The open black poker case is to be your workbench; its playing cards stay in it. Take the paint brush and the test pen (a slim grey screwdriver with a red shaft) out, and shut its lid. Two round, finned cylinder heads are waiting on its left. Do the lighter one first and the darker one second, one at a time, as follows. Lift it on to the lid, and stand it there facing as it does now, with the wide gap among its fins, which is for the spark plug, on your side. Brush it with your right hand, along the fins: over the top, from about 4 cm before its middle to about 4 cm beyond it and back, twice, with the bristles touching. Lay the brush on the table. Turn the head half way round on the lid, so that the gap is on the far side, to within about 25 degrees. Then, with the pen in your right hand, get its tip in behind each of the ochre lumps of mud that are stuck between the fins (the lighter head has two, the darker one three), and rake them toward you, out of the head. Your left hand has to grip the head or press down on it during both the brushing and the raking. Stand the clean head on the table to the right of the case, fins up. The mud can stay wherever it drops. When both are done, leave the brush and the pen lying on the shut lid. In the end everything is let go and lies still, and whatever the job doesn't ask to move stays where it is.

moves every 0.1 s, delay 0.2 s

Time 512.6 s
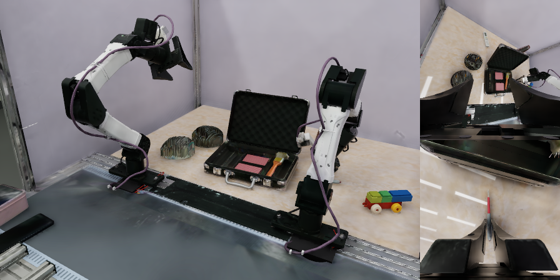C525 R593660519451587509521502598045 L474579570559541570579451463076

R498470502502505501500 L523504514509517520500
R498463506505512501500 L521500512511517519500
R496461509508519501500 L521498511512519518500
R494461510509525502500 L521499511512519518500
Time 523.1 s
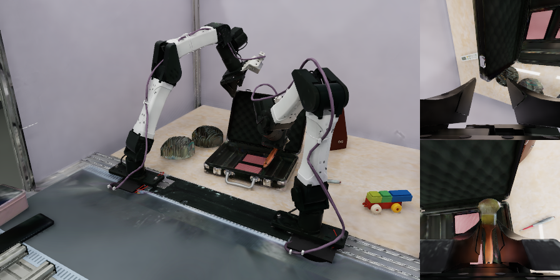C525 R563637545543549575585506447034 L528604595549587507460529413075

R504508491496499499490
R503507492496499499490
R503506493497499499490
R502502496
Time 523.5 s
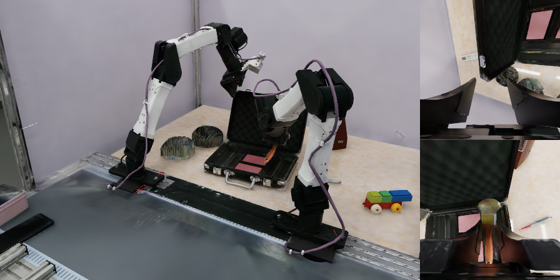C525 R563637544544550575585505447034 L528604595549587507460529413075

hold
R500498500
R498498501
R498499501
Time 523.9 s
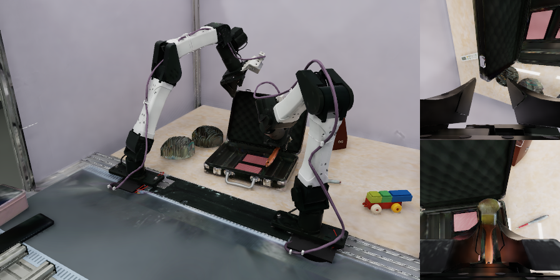C525 R564638543544551574585503447034 L528604595549587507460529413075

hold
hold
hold
hold
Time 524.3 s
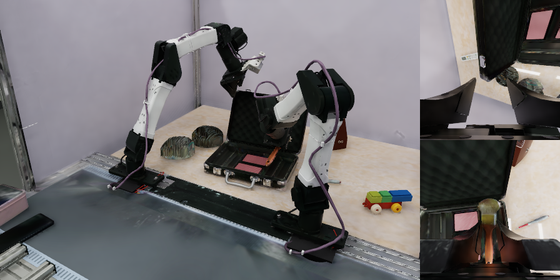C525 R564637543543551574585504448034 L528604595549587507460529413075

R512497494
R525494486499499500490 L500501500
R537490481
R527489487
R524492487499496500490 L503505505
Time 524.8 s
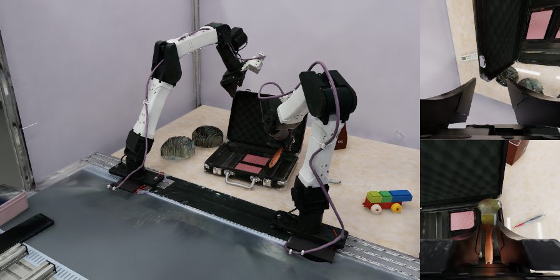C525 R568637540544552573585504447034 L528604595549587506460529413075

R524498485496494499490 L505511509
R532500480494494499490 L506517513
R525498485496495499490 L507514511
R523500491496494500490 L507513510
